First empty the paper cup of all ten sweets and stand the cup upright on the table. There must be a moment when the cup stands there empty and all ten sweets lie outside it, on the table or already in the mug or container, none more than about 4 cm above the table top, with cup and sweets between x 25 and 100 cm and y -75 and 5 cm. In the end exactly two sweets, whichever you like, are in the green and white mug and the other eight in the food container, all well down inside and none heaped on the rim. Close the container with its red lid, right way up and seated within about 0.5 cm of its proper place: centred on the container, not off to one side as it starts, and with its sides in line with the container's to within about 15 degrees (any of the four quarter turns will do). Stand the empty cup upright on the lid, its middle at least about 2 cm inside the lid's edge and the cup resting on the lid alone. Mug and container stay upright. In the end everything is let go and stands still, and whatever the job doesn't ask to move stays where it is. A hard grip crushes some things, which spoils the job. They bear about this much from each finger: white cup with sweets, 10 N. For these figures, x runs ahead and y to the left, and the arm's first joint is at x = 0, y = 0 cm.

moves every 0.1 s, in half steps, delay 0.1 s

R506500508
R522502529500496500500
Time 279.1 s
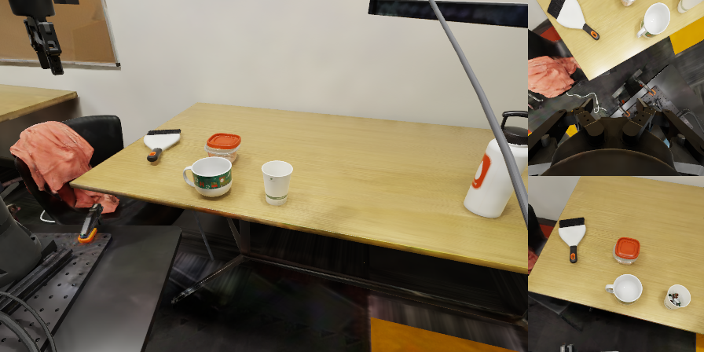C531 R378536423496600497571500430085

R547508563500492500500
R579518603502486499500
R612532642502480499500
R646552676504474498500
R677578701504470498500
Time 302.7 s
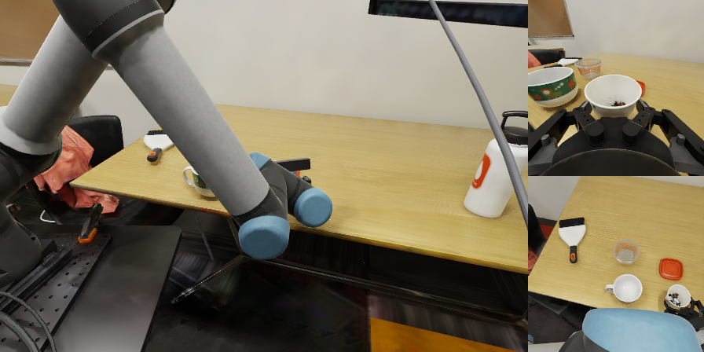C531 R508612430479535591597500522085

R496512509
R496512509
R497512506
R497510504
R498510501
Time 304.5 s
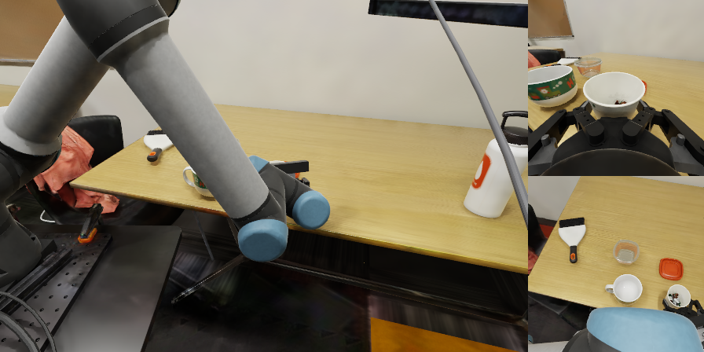C531 R508614430479534592598501522085

R512482462
R513484461
R512484459
R512484455
R513484452
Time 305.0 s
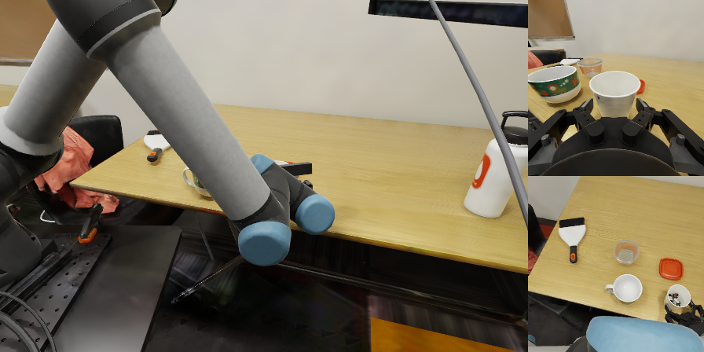C531 R509612425479534592598501522085

R514484450502500499500
R513486457
R508492477
R504498498
R500502513
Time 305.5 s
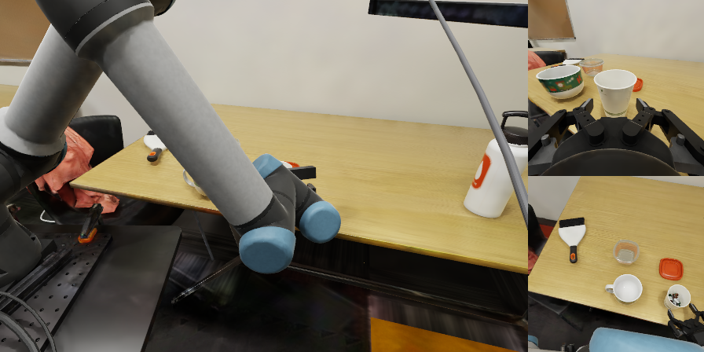C531 R510611419479533592598501522085

R498506522
R496508527
R496510527
R495510525
R494510523
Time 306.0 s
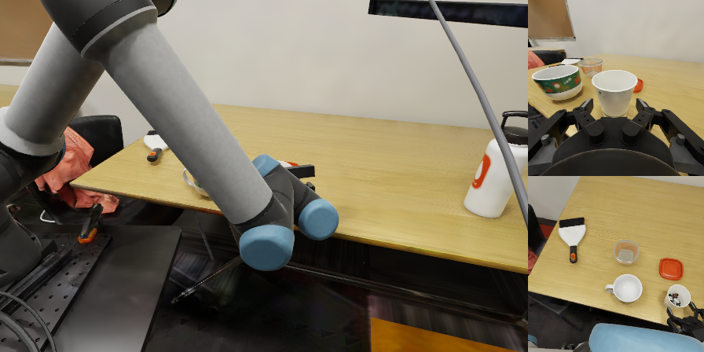C531 R510612422479534592598500522085

R495510521
R496508518
R495508516
R497506515
R497506515
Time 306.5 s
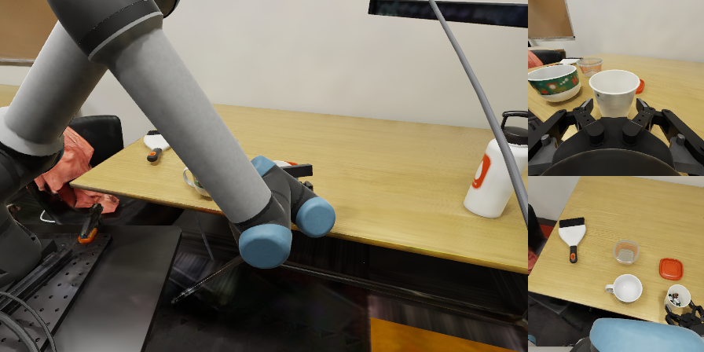C531 R509613425479534592598500522085

R498506513
R498506513
R497506511
R497504511
R498504510
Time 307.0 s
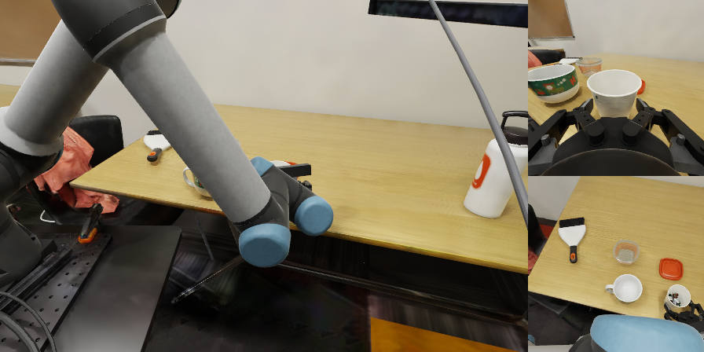C531 R508614427479534592598500522085

R498504508
R498504508
R498504508
R498504508
R499504507
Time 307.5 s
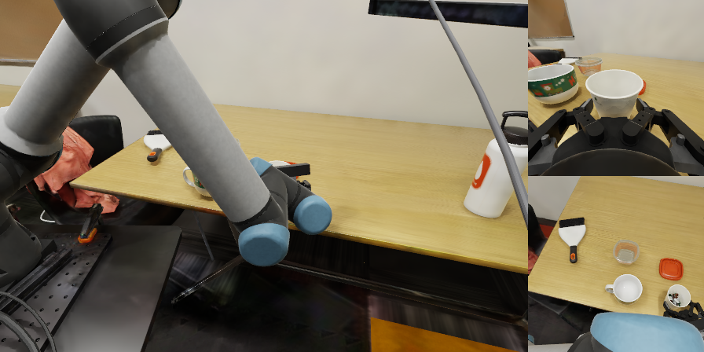C531 R508614428479534592598500522085

R499502507
R499502507
R499502507
R498504508
R498502505
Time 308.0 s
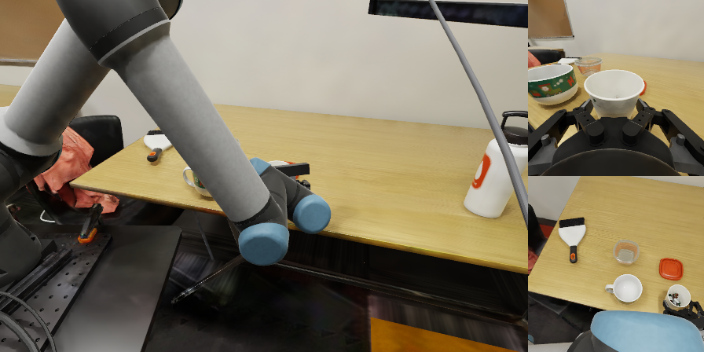C531 R508615430479534592598500522085

R498502505
hold
hold
hold
hold
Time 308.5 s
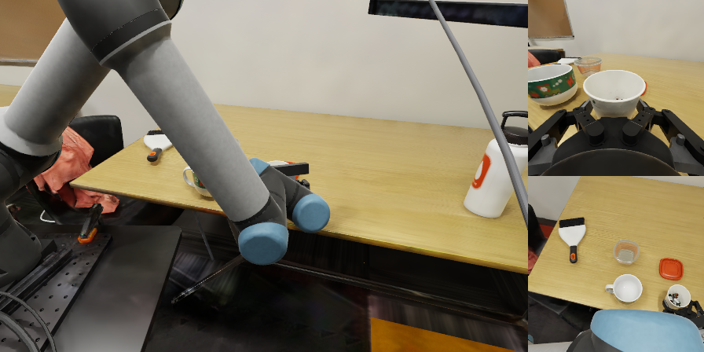C531 R508615430479534592598500522085

hold
R500500500500500500492
R500500500500500500492
R502500499500500500492
hold
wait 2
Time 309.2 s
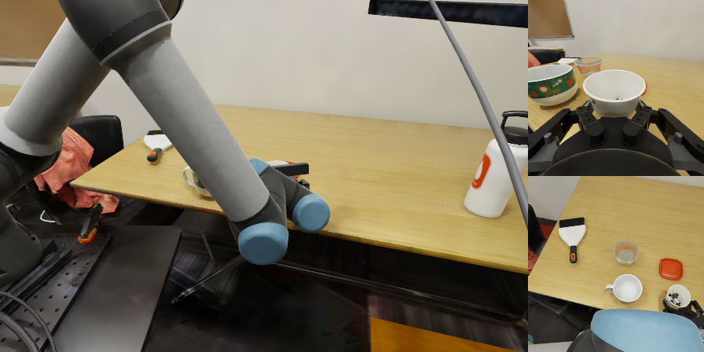C531 R508615430479534592598500522077

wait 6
R497474499
R496448500
R471420513493496508500
R445398529487492518500
R419388543480486526500
R398382556475484534500
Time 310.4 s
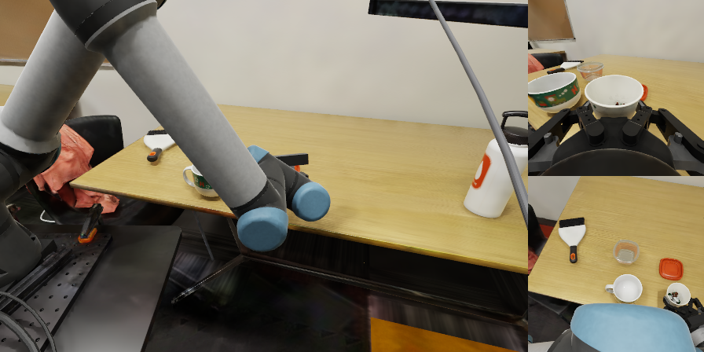C531 R505607432477535591597504523077

R383380562472480537500
R406408550479484529500
R403406552477484530500
R405408551477484530500
R399402553476484531500
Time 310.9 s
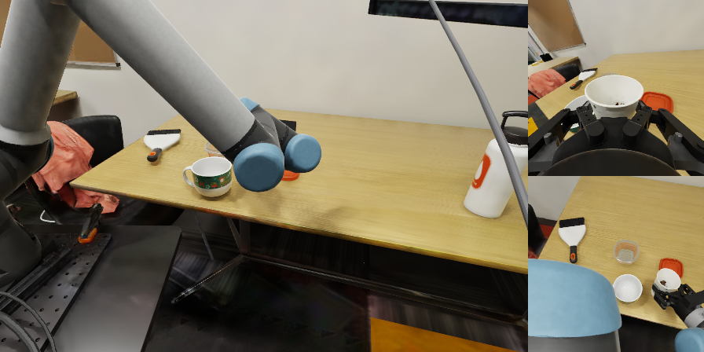C531 R491592439463540584593523530077

R405408551477484530500
R413416546480486526500
R438438533485490519500
R459458522490494512500
R477474512494496506500
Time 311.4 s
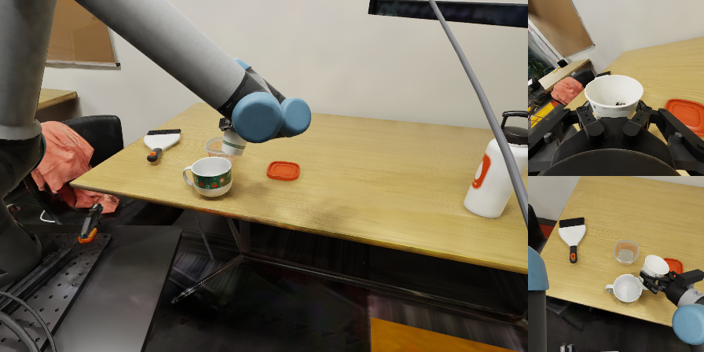C531 R478580446451542576586540533077

R488484507
R493490504
R496492502
R498494501
hold
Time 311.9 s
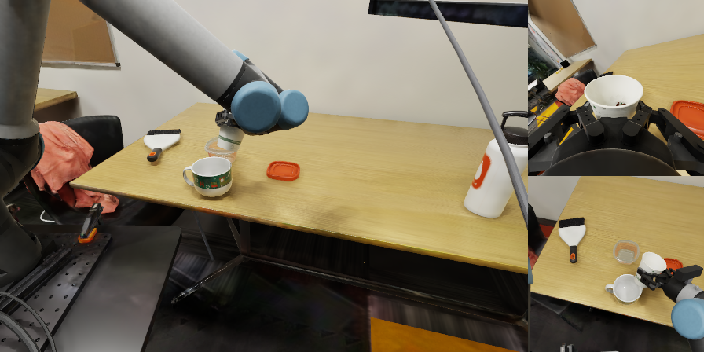C531 R476578447449543575584542533077

hold
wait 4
R493488504497498504500
R484472508495496507500
R484472508495496507500
R488476507495498507500
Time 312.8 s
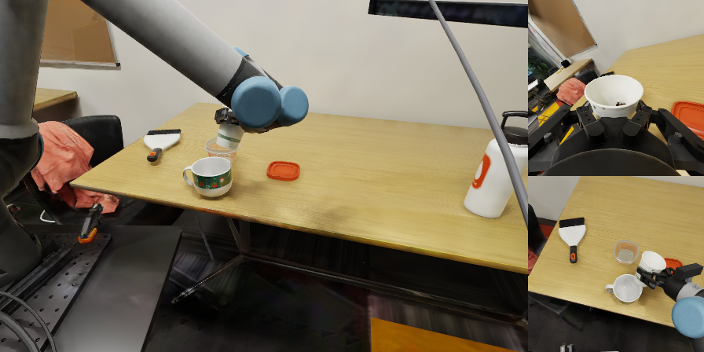C531 R475576448448543574584543534077

R491486505
R495492503
R496496502
hold
hold
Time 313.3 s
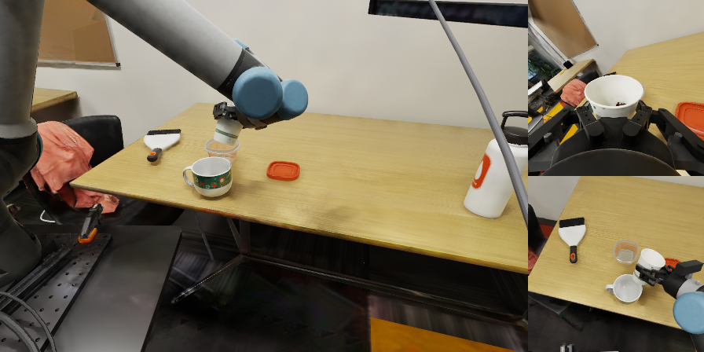C531 R474574449447543573582546533077

R465524528491492518500
R381576583467476554500
R291624627439458586500
R307616614443462580500
R305612601440460575500
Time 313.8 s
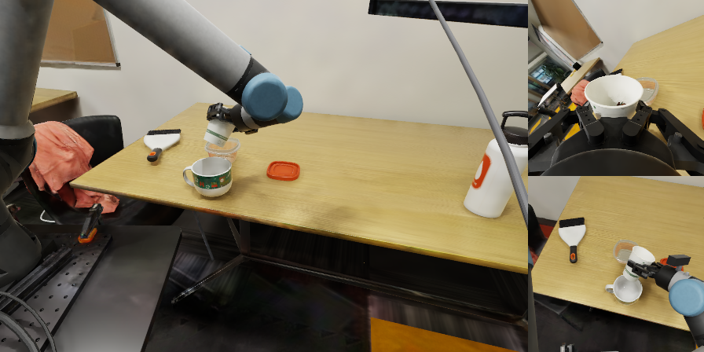C531 R463580456434540564570563534077

R362578564456472550500
R410552539472482533500
R449532518484490517500
R475518509493496508500
R488512502
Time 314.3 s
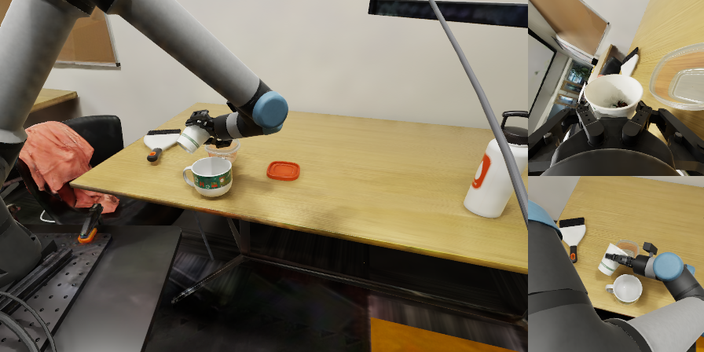C531 R443591467417532546547584526077

R494508501
R497506499
R499506498
hold
hold
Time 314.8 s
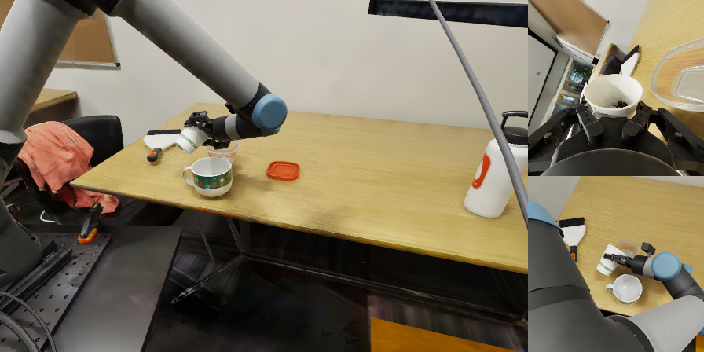C531 R442592467416531545546585525077

hold
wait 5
R502498504492500506500
R504498507485500515500
R507498512472500524500
R508500516463498533500
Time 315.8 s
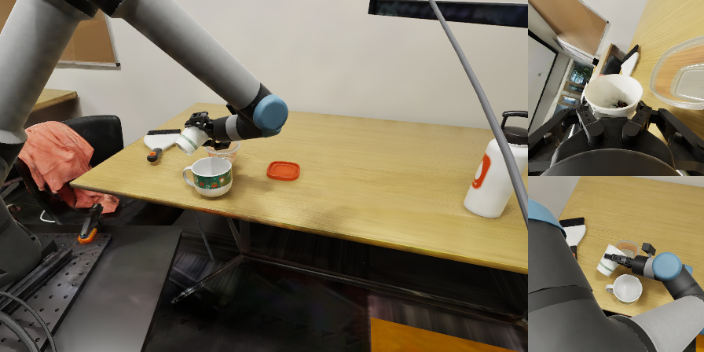C531 R442592467416531545544587523077

R510500519455498540500
R513500520452498541500
R513504520450498542500
R512506519452500541500
R511510517457500539500
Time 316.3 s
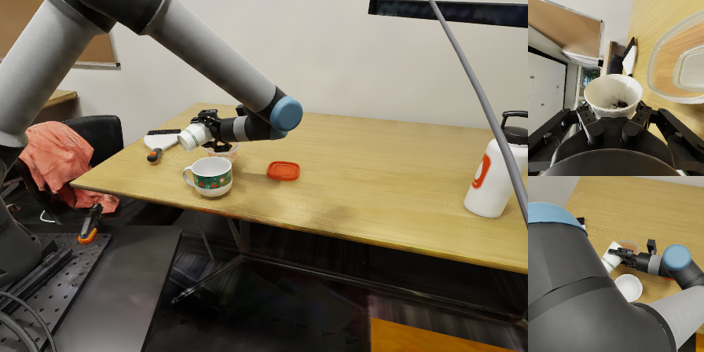C531 R444592470411523539526596504077

R508512516460500535500
R507510514465498532500
R507510512469498528500
R506506511474498523500
R505504509476498519500
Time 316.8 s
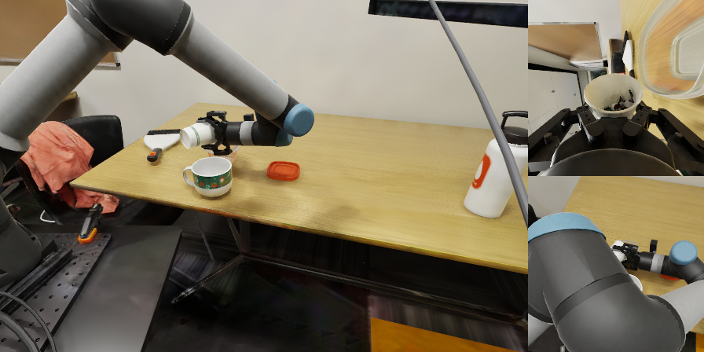C531 R446594472407514535509598484077

R504502507480498517500
R504500507483498516500
R503500505484500513500
R501500506484500513500
R501500506486500512500
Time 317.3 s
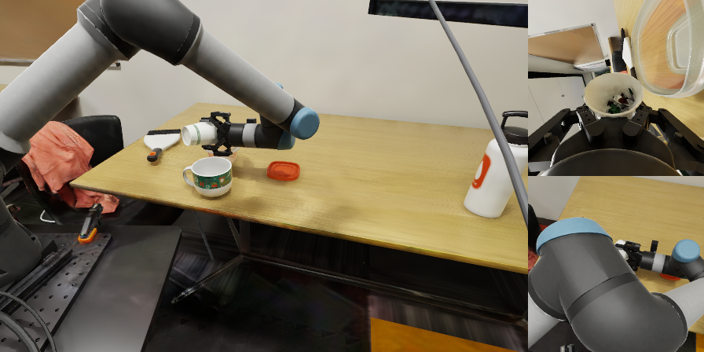C531 R447594473406509534500597475077

R501500506486500512500
R502500508486498512500
R504500507486498512500
R504498507485498515500
R504498507485498515500
